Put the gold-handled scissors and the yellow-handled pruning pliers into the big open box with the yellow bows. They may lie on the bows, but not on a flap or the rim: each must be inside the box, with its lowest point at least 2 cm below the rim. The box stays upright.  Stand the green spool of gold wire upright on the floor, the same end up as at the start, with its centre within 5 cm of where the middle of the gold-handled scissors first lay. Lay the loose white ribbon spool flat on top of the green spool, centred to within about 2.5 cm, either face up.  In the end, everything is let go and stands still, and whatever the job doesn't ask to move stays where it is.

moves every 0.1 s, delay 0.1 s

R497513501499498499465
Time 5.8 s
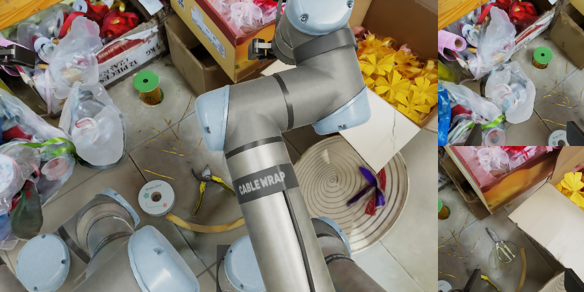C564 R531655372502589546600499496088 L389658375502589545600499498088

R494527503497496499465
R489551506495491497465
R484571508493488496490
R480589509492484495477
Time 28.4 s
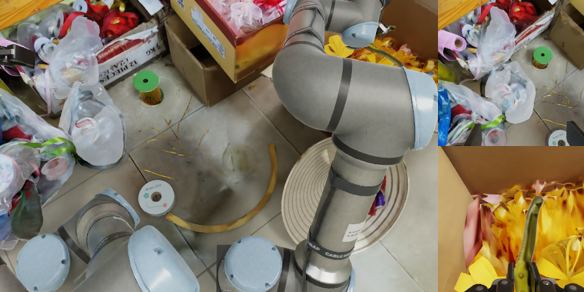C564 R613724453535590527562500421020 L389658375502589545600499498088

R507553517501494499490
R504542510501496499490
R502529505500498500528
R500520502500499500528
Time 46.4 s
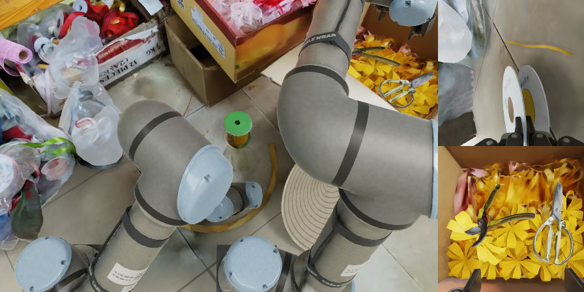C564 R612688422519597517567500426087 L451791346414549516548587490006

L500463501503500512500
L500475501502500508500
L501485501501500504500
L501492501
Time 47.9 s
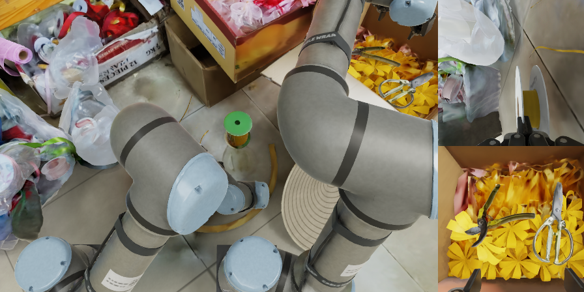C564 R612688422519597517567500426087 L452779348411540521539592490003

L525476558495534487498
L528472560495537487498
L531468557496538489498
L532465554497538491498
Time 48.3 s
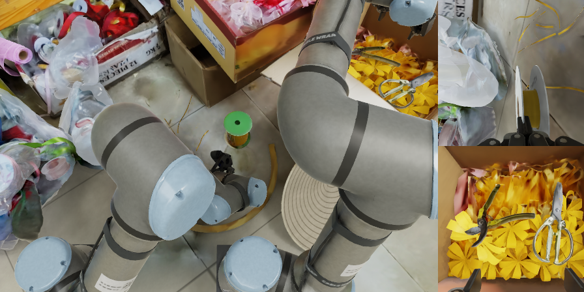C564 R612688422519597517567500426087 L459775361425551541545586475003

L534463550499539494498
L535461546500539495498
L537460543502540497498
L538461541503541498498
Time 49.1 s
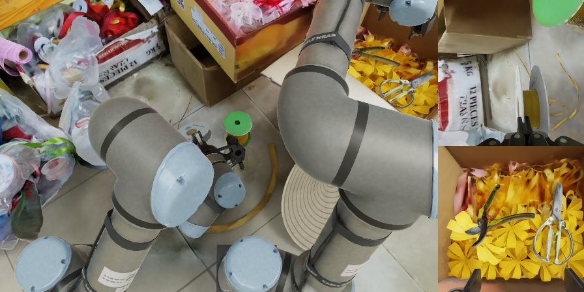C564 R612688422519597517567500426087 L477758383471556578526583450003

L551480528520548503498
L554489523523547504498
L555501517525544504498
L554512511525541503498
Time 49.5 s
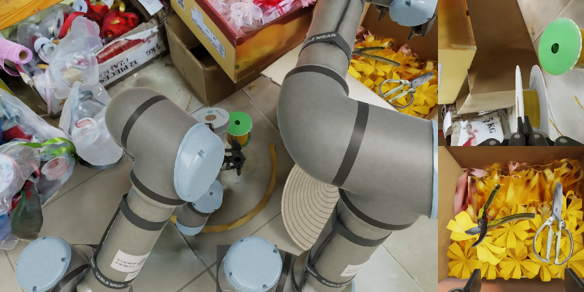C564 R612688422519597517567500426087 L490753390505544590506589455003

L546519506522534503498
L539523503519528502498
L527519500513519501498
L516514500508512501498
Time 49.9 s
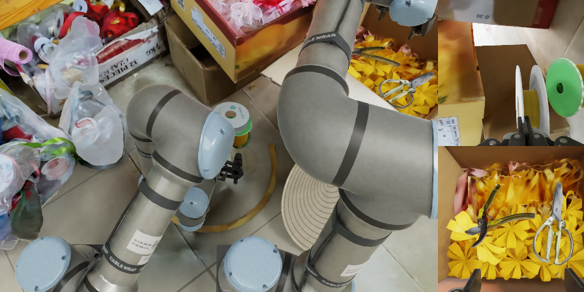C564 R612688422519597517567500426087 L502756393532527591493596473003

L508509499504506500498
L503505500502503500498
L501503500
L500503500
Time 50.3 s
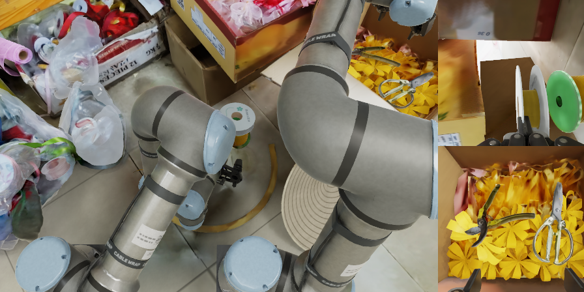C564 R612688422519597517567500426087 L505758393538523589491597479003

L500502500
hold
hold
hold
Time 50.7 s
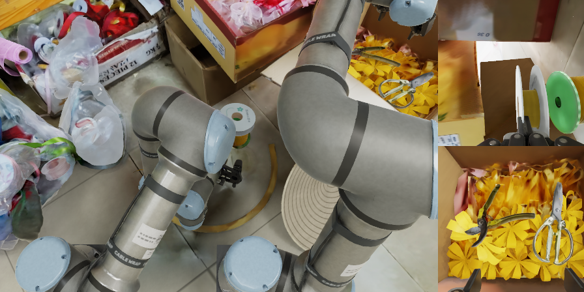C564 R612688422519597517567500426087 L505759393539522589491597479003

hold
L501510506
L503520512
L504525512
L504528511
L503521507
L502514505
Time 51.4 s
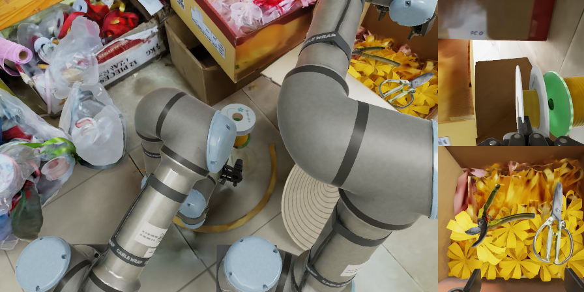C564 R612688422519597517567500426087 L506764395539523589491597479003

L501511502500500500526
L500510501500500500526
L500512500500500500526
L500513500500500500526
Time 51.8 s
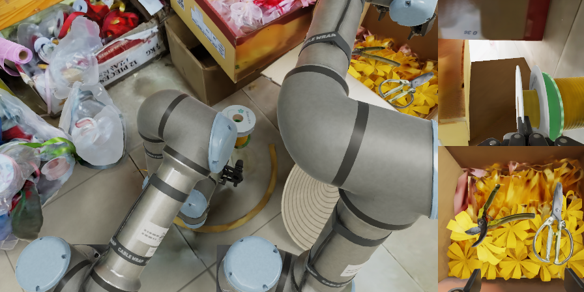C564 R612688422519597517567500426087 L506768396539523589491597479007

L500510500500500500518
L500507500
L500504500
hold
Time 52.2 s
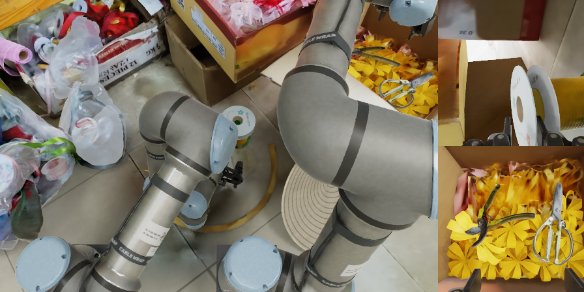C564 R612688422519597517567500426087 L506770396538523589491597479029

hold
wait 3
L497497494
L495496487
L491492477
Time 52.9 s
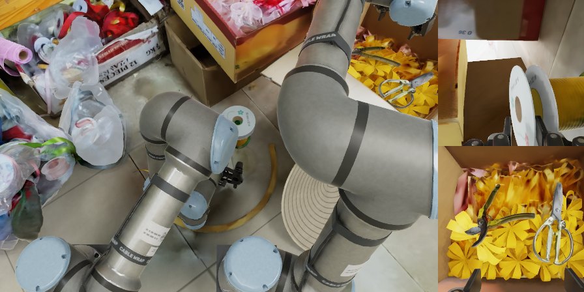C564 R612688422519597517567500426087 L506771396538523589491597479029

L488489469499500501500
L488478468493500503500
L488469469487500506500
L489460472480500508540
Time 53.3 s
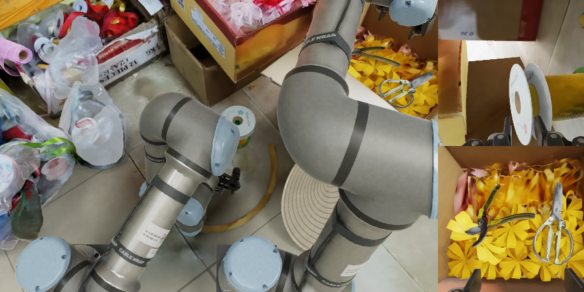C564 R612688422519597517567500426087 L503768389538525589490597477029

L490454474476500510540
L491455477476500510540
L492458479477500509540
L493466483481500507540
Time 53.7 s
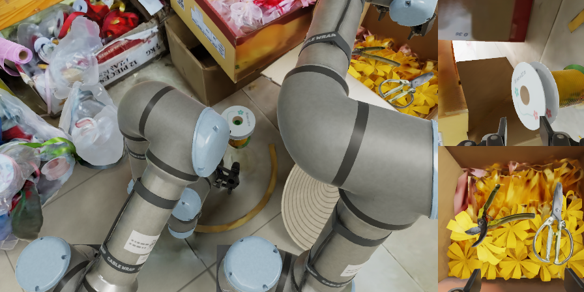C564 R612688422519597517567500426087 L501758384535543583483590461046

L494473486485500506534
L496482491490500504520
L497489494493500503520
L498494496496500501514
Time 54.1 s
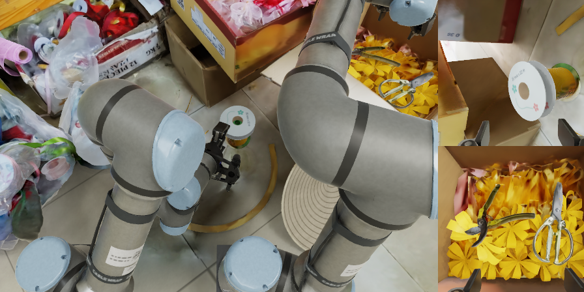C564 R612688422519597517567500426087 L500751381533555577478583449079

L499496498
L500498499
hold
hold
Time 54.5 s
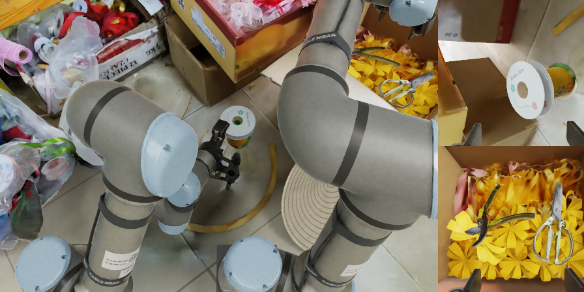C564 R612688422519597517567500426087 L499750380532558575477582447088

hold
hold
hold
hold
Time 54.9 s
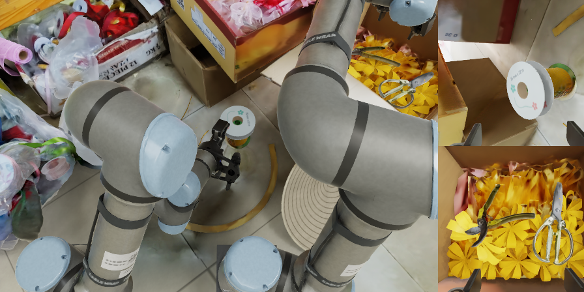C564 R612688422519597517567500426087 L499750380532558575478582447088

hold
hold
hold
hold
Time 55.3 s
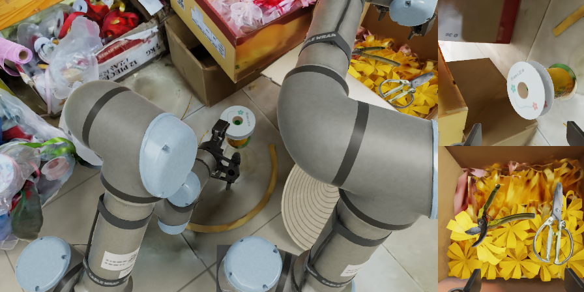C564 R612688422519597517567500426087 L499750380532558575478582447088

hold
hold
hold
hold
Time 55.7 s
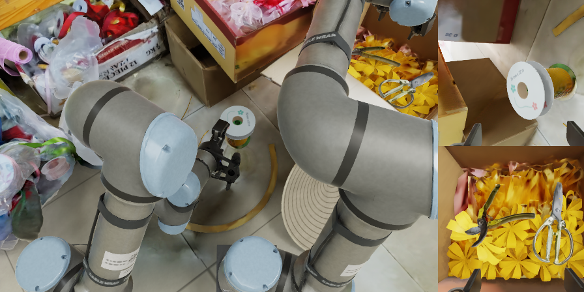C564 R612688422519597517567500426087 L499750380532558575478582447088

hold
hold
hold
hold
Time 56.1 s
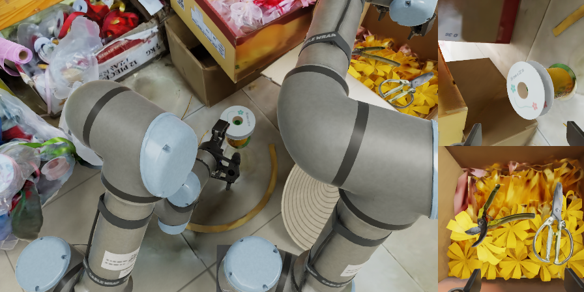C564 R612688422519597517567500426087 L499750380532558575478582447088

done
